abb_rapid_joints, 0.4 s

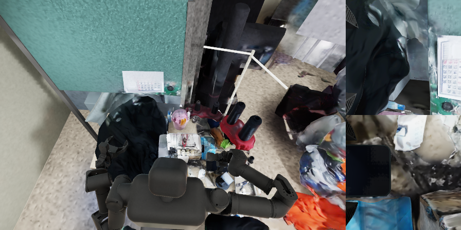R joints 90 -86 -71 -142 -13 43 58, 280 -311 1, 1 20 -98, 100 -3 0, 89. L joints 23 10 49 -159 28 61 -35, 373 343 188, 94 -24 -26, -25 -97 0, 94. Camera -129 -23 1232, 56 2 -83, 6 -100 1
T_ROB_R: MoveAbsJ [89.7,-85.6,-70.8,-141.8,-12.8,43.4,57.8], vmax, fine, tool0;
T_ROB_R: g_MoveTo 89.2;
T_ROB_L: MoveAbsJ [23.3,9.5,49.0,-159.3,28.3,61.1,-35.1], vmax, fine, tool0;
T_ROB_L: g_MoveTo 94.4;

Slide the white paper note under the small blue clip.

T_ROB_R: MoveAbsJ [87.3,-85.0,-73.6,-145.1,-14.1,47.0,61.7], vmax, fine, tool0;
